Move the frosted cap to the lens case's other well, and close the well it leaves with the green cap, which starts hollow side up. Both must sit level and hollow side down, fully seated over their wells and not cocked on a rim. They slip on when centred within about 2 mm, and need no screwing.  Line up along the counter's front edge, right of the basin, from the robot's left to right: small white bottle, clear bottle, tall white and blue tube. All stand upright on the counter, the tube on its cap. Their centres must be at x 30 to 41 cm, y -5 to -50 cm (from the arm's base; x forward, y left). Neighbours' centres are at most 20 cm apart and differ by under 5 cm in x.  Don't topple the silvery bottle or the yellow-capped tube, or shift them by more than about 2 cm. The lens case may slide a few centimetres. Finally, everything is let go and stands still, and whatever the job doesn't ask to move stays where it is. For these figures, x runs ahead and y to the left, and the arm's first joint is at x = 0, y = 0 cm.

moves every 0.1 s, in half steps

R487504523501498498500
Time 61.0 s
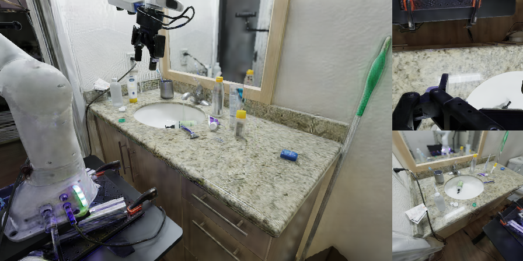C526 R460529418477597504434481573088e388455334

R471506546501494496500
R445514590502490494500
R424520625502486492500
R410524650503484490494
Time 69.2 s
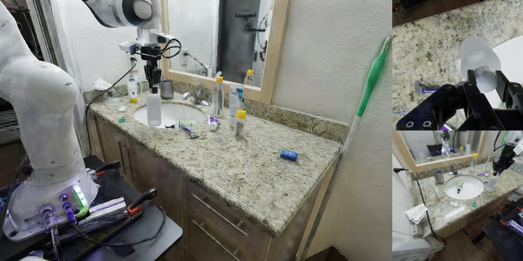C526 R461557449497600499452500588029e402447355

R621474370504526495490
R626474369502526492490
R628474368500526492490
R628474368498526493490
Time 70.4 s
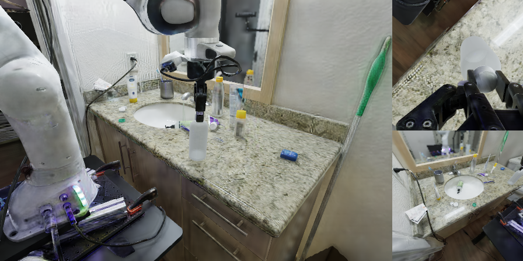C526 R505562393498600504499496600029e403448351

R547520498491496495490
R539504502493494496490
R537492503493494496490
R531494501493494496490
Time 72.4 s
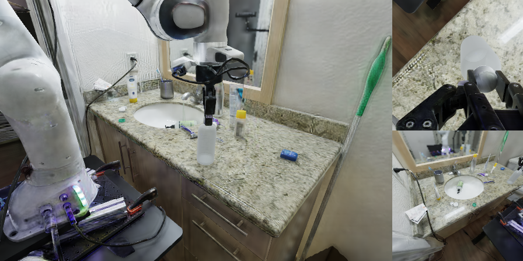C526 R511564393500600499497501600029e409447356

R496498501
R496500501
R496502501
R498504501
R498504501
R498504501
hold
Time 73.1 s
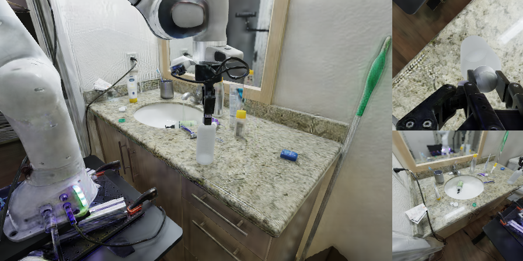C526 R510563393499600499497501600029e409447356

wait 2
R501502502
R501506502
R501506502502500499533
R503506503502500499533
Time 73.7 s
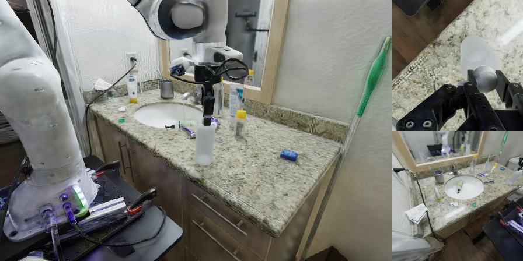C526 R510564393499600499497501600034e409447356

R503504503502500499533
R505504504502500499523
R503506503502500499514
R503506503
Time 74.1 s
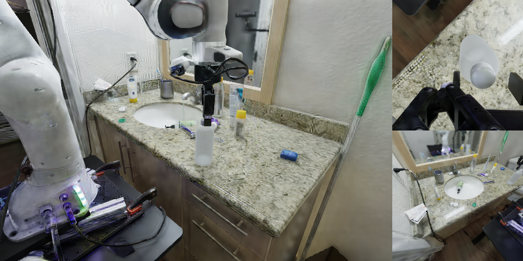C526 R510564393499600499497501600062e408447355

R503506503
R502506501
R502506501
R502504501
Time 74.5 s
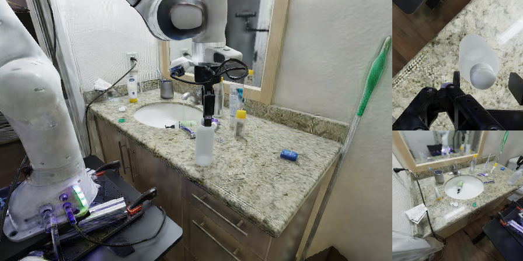C526 R510564394500600500497500600062e408447355

hold
hold
hold
hold
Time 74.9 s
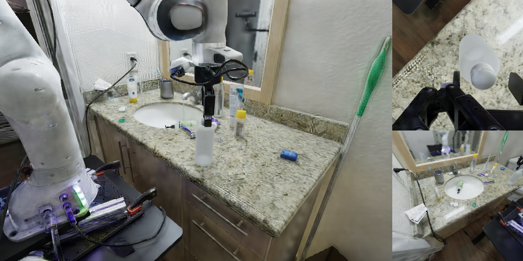C526 R510564393500600500497500600062e408447355

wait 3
R501478502
R502452501
R519428539500504500500
R532412574499510502500
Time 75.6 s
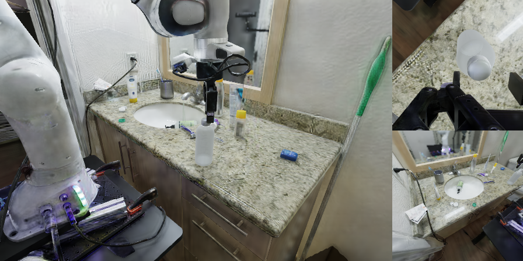C526 R512560396501600502497498600062e409447356

R547412615498514501500
R556422638495518503500
R566440652494518506500
R574454656493520508500
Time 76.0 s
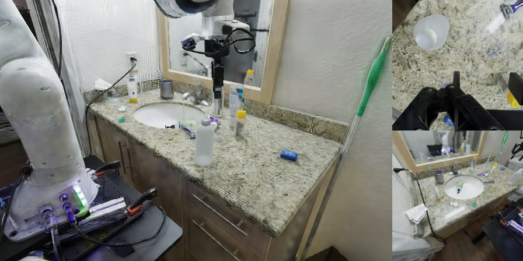C526 R519548415503600504502496600062e415447361

R580462656493520508500
R582462655491522508500
R582460655491522508495
R582458657494522506495
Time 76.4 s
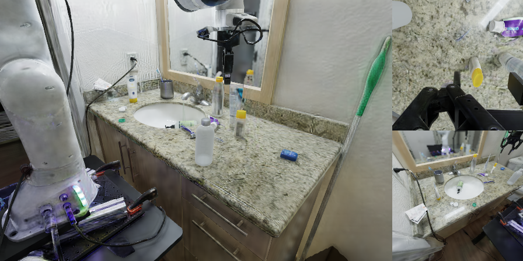C526 R530542438503600503510497599059e428449374

R582462655494520506495
R579468652494520506500
R564492618494518506500
R549514586494516506500
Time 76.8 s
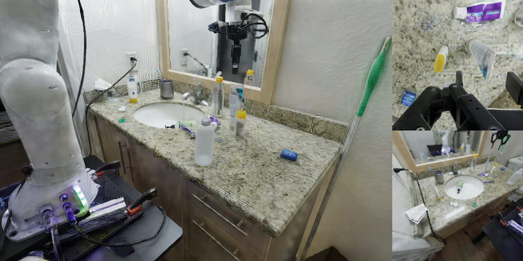C526 R540539459502600502516497599057e441456387

R530518547494512506500
R515508519496510507500
R505494506496508505500
R498484499496508505500
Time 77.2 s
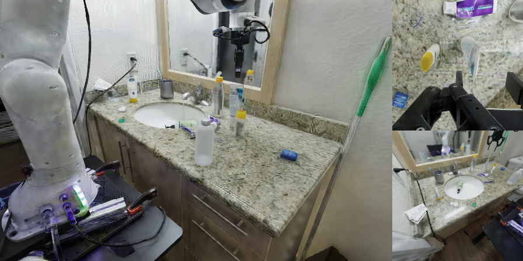C526 R544543463502600501518499598057e446460392

R495482496497508503500
R495484496497508503500
R495490496499506504500
R497494497
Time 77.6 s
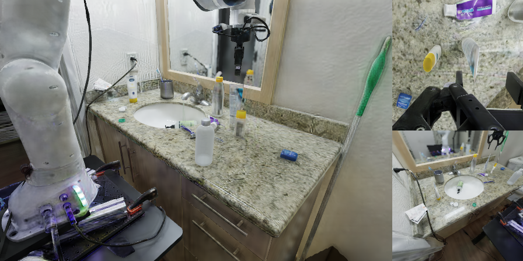C526 R543541463500600500520500598057e446460392

hold
hold
hold
hold
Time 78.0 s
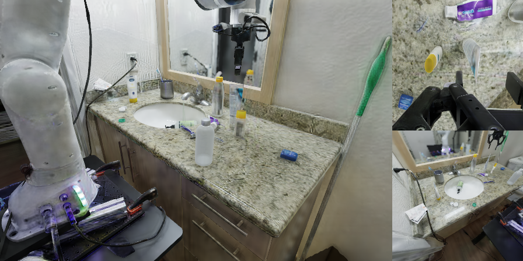C526 R543541463499600500521500598057e446460392

hold
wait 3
R501522498
R501542498500502500500
R501564496500504500500
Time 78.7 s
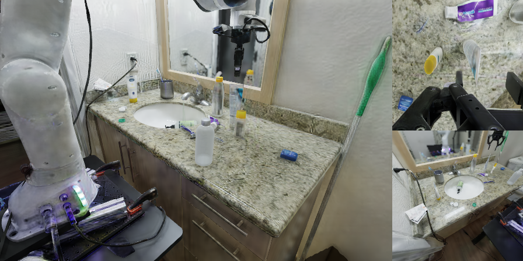C526 R543543463498600500521501598057e447461392

R502580499501506498500
R502586499501506496500
R501588498501506496500
R499580498503506497500
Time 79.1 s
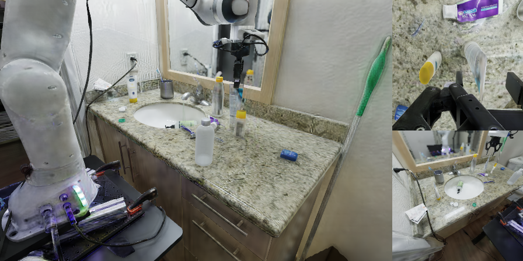C526 R543555463498600499524502597057e449463394

R499574498503506497500
R499554498503504497500
R497538497503504497500
R499520498504502495500
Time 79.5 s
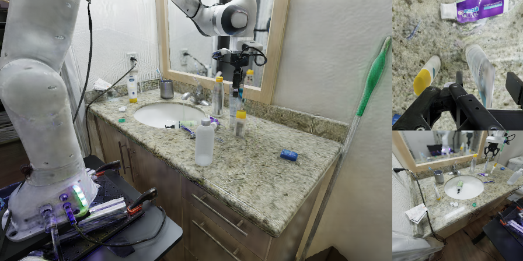C526 R544563462498600498526502597057e451465395

R498510499504502495500
R496504499504500495460
R496504499503500497460
R497504497503500497460
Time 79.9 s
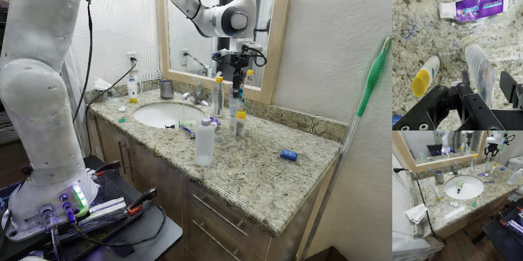C526 R544564462498600499526502596038e451465395

R497504497503500497460
R495502496503500497468
R493498496502500499478
R493494496502500499488
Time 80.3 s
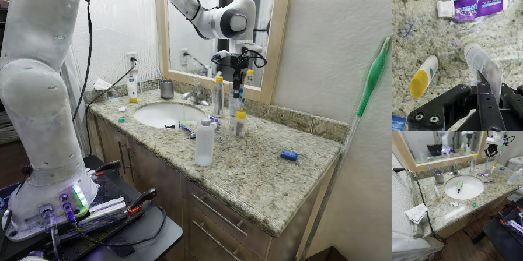C526 R544565463500600500526500596004e450464395

R493494496
R495494496
R498494499
R500494500
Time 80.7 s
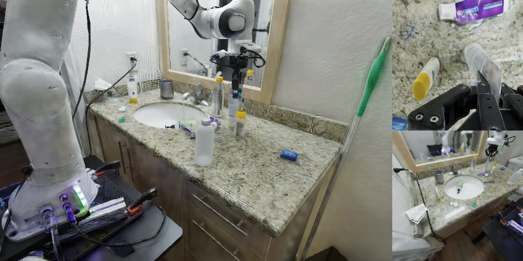C526 R543565462500600500527500596004e449463394

R502496501
hold
hold
hold
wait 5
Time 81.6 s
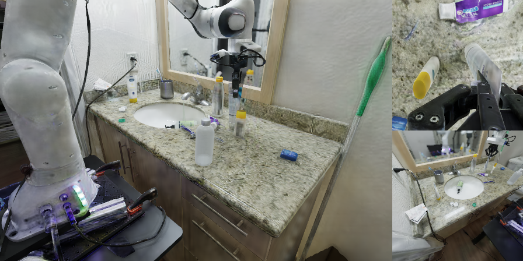C526 R543564462500600501526499596004e449463394

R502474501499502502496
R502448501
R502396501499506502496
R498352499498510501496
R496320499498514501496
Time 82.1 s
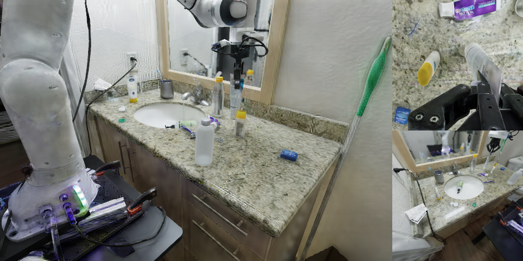C526 R544551462501600502527498596002e447461392

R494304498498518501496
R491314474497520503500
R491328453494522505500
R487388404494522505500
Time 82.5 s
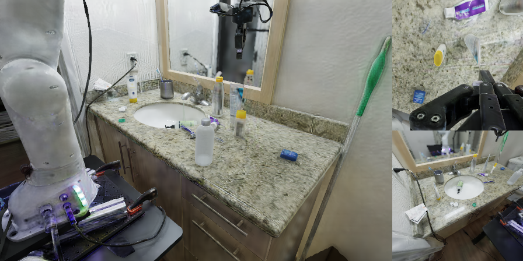C526 R543523459501600503533497594000e443458389

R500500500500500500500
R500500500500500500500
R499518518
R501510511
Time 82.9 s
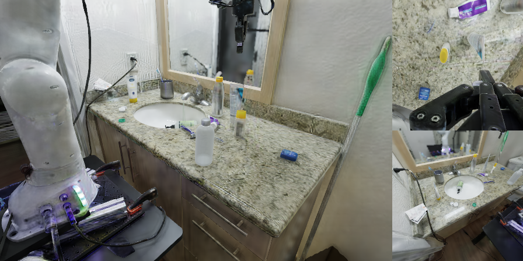C526 R542519457501600503534496594000e441456387

R505504506
R507504504
R507504504
R509528513498500501516
R513550521496496501516
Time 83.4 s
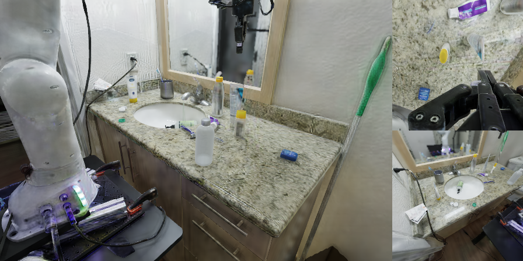C526 R542520457501600503533497594008e442457387

R517592534495492503540
R523624542493488502533
R521626536493488502540
R515614526493490502532
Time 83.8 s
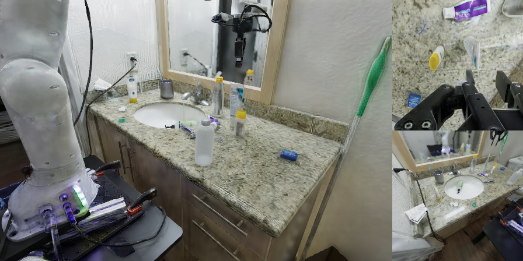C526 R544535463499600501529499596038e446460392

R511572512496494501523
R507534504498496499513
R504510499
R501500498
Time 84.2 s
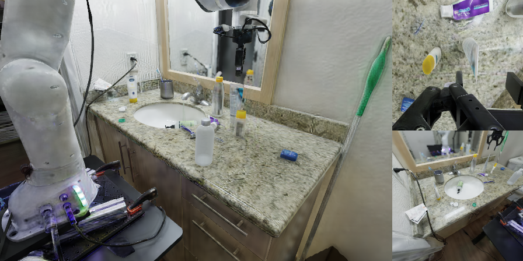C526 R545542464499600500528501596057e448462394

hold
hold
R497520497
R497540495
R494560494499498498500
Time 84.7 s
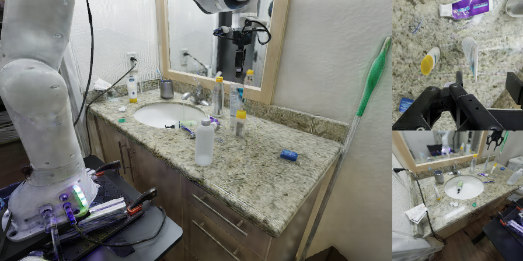C526 R545545464499600500527500596057e448462394

R494574492
R492580493
R494580494498496499500
R495576494
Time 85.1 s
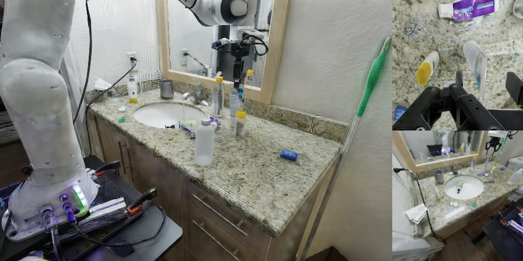C526 R544555463500600500526500597057e448463394

R497570495
R499556498
R501542498
R500524500
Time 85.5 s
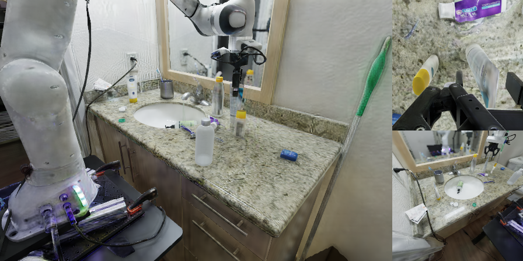C526 R543563463500600500525500597057e449463395

R502514501
R502508501499498498460
R502508501499498498460
R502508501498498499460
